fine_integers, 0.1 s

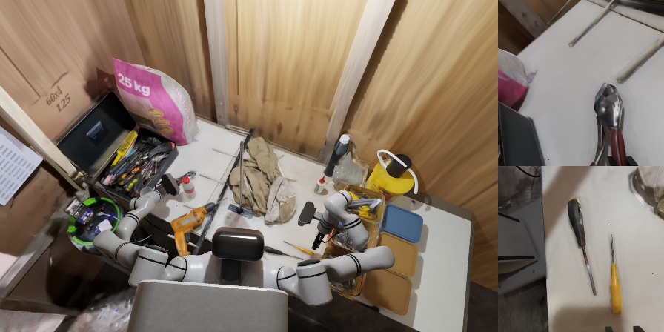R 209 -317 134, -16 5 -99, 91 -37 -17, 27. L 485 341 24, 68 -18 -71, -66 -58 -48, 14. Camera -180 -49 1373, 51 3 -86, 8 -100 2
20883,-31734,13363,-24859,-16841,1617,2680,48461,34140,2426,-23990,13358,-10875,1428

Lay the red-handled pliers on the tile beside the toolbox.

20871,-31722,13344,-24866,-16854,1618,2748,48437,33947,2025,-24004,13387,-10890,0
